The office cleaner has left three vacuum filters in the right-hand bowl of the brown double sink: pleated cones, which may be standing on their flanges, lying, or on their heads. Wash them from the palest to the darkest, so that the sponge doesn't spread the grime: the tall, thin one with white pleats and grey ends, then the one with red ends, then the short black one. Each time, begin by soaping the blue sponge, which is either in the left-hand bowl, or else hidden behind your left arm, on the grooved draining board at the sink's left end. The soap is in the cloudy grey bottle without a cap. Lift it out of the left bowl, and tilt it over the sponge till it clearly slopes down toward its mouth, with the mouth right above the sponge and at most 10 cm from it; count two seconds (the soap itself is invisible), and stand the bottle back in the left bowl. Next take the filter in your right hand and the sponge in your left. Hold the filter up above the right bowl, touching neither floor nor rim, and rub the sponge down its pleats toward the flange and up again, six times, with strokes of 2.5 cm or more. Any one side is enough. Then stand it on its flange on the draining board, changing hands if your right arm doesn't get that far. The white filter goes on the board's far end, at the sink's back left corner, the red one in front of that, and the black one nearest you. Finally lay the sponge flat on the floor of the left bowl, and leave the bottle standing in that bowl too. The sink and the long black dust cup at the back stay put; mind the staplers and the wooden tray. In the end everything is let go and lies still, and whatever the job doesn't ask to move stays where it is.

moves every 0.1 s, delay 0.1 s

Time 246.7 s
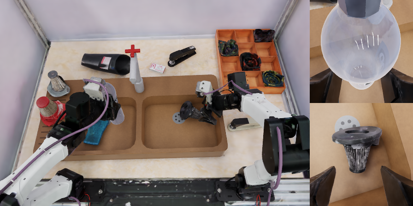C560 R529726368425562524528496596074 L446703371534541585594486469056

L502508522519497505490
L499508515516497503490
L499502512515497501490
L500498510514497500490
L500495509513497499490
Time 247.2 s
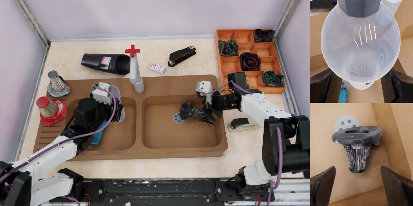C560 R529726368425562524528496596074 L447713375531536588594497467056

L500494509512497499490
L500493508511497498490
L500494507510497499490
L499497505509498499490
L499499504508498500490
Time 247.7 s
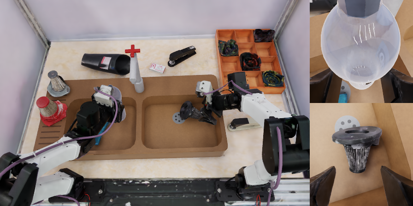C560 R529726368425562524528496596074 L447715376531532590595500467056

L498502502506498500490
L497502501505498500490
L497502500504497500490
L497502500503497500490
L497502500503497500490
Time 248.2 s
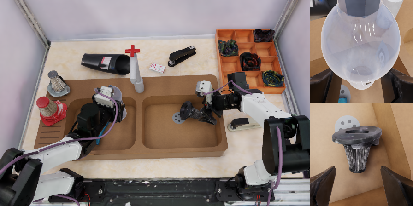C560 R529726368425562524528496596074 L448715377531528591594501467056

L496502499502498500490
L496502499502498500490
L496502499
L497502500
L497502500
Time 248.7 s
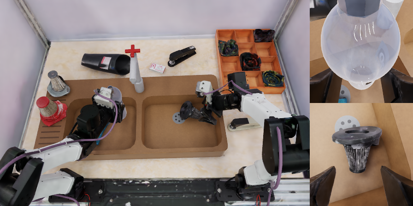C560 R529726368425562524528496596074 L447715376531526591595501468056

L498502500
L498502500
L499502500
L499502499
L499502499
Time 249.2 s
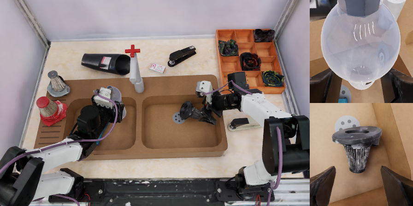C560 R529726368425562524528496596074 L447715377530525592595501469056

L499502499
L499502499
L499502499
L499502499
L499502499
hold
L500502499499500501529
L500502499499500501529
L500501500499500501524
L502494502
L504490504503501498500
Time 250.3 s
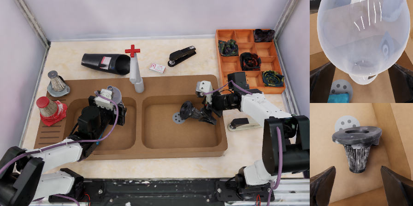C560 R529726368425562524528496596074 L446719375528530591595503470083

L504489504504500497500
L504489504504500497500
L498497492500500500500
L492505480495499502500
L489511471492499504500
L484516460489499505500
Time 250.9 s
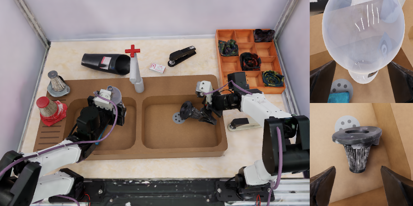C560 R529726368425562524528496596074 L445716374528528592595503470083

L482521453486500506500
L482523455486500505500
L479523459482498505500
L477529462476497506500
L475533466471496507500
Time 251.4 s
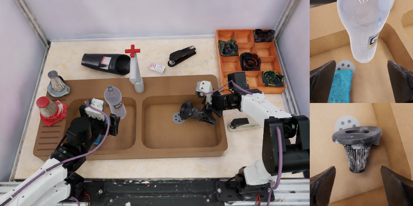C560 R529726368425562524528496596074 L441714361528532590595503469083

L475525471471496507500
L476519476472495505500
L478519476472496505500
R497498508507502501500 L479521475471497505500
R495496516514505502500 L480522474471497505500
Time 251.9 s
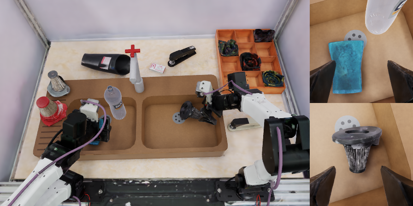C560 R529726368425562525528495596074 L431720355518558580597503476083

R493500511517506503500 L480519477473497504500
R492503506517508503500 L481516480475497504500
R486509506511505502500 L483518487477497504500
R482512510506504501500 L486520492480498503500
R485509515504503500500 L491517494485499502500
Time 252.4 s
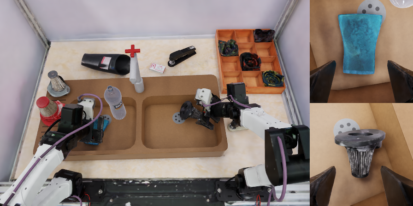C560 R526729367424555535532485594074 L422727350507580560598504483083

R490510512502503499500 L496515498491500500500
R495510508500503499500 L501510502496501499500
R496509506500503499500 L503510505
R496510504 L503511505
R496510503 L503511504
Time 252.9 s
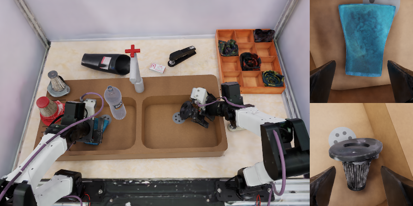C560 R522730370424554537532483593074 L420733350504586551599505484083

R496510503 L502512502
R497510503 L502514500497501498500
R497510502 L502515500497501499500
R498510502498502498500 L502513499497501499500
R498509501 L501510498
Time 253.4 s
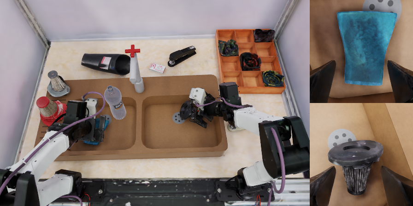C560 R521731371424554537533482593074 L421736352505586551599504484083

R499509502 L501507496
R499507502 L501506496
R499506502 L501506495497500498500
R499506502 L501506494497500499500
R499505503 L501506494497500499500
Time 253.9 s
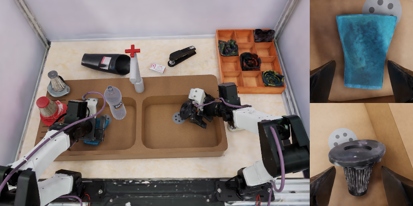C560 R521732370425555536533484593074 L421736353505586551599504483083

R500503503 L500504495
R500500503 L501503497
R500499502 L500501498
hold
hold
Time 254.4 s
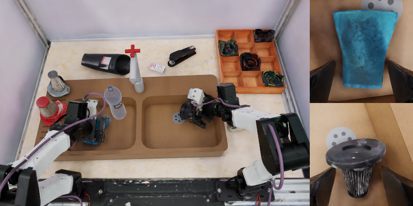C560 R521734371426556537534484593074 L421737352506586550598503483083

hold
hold
hold
R500500499500499500460 L500501499500500500460
R500500499500499500460 L500501499500500500460
R500499499500499500460 L499500499500500500460
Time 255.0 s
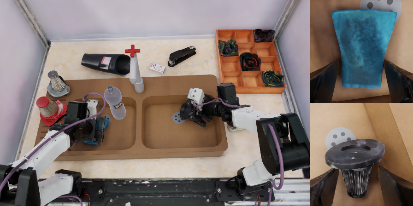C560 R521734371426556537534483593055 L422738352507587550598502483067

R500500499500499500460 L498500500500500501460
R500500499500499500460 L498500500500500501460
R500500499500499500460 L498500500500500501460
R503489493495502499490 L498491493497499501490
R505478487489504497490 L497481486493499501490
R502460490489512497490 L502470483496498499490
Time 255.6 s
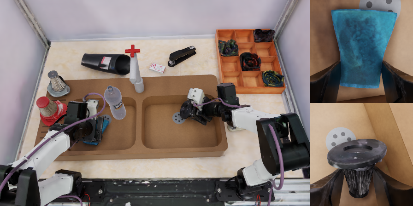C560 R521733370426557536534485593046 L421738351507587548598502483061

R498444498492519497490 L507460487501497496490
R492448501494525497490 L518456491507497491490
R491461500492530497490 L526457491508498487490
R493476496489532496490 L536461491507500484490
R495483495487534495490 L542464493506501481490
